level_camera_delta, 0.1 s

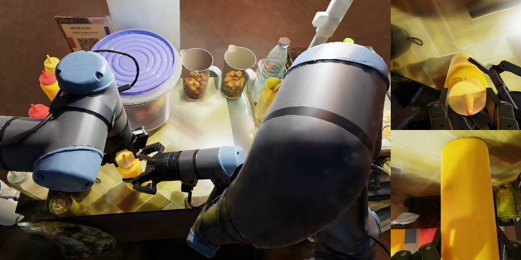R -152 659 250, -89 45 9, -10 0 -99, 59. L -150 581 251, -1 100 0, 88 1 47, 45. Camera 766, 4 86 50, 100 -5 0

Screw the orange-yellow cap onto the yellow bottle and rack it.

R500500500500500500460 L500501500500529500460
